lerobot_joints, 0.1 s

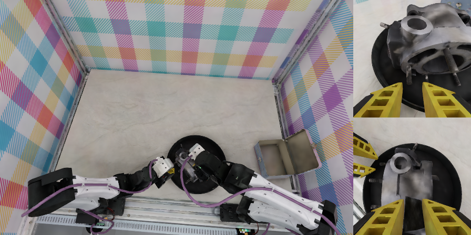R joints 61 57 47 -46 15 8, 166 -99 165, 49 34 -80, 72 -68 14, 21. L joints -68 73 14 29 -15 -8, 164 20 80, 55 -68 -49, -78 -63 0, 23. Camera -90 -10 1000, 48 1 -88, 5 -100 1
{"right_j1.pos": 61.1, "right_j2.pos": 56.6, "right_j3.pos": 46.6, "right_j4.pos": -46.1, "right_j5.pos": 15.2, "right_j6.pos": 7.7, "right_grip.pos": 23, "left_j1.pos": -67.6, "left_j2.pos": 73.0, "left_j3.pos": 14.0, "left_j4.pos": 29.2, "left_j5.pos": -14.9, "left_j6.pos": -8.1, "left_grip.pos": 25}

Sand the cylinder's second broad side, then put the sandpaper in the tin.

{"right_j1.pos": 58.0, "right_j2.pos": 55.2, "right_j3.pos": 48.2, "right_j4.pos": -44.6, "right_j5.pos": 10.9, "right_j6.pos": 3.2, "right_grip.pos": 17, "left_j1.pos": -70.7, "left_j2.pos": 59.2, "left_j3.pos": 12.8, "left_j4.pos": 16.3, "left_j5.pos": -17.8, "left_j6.pos": -8.9, "left_grip.pos": 26}
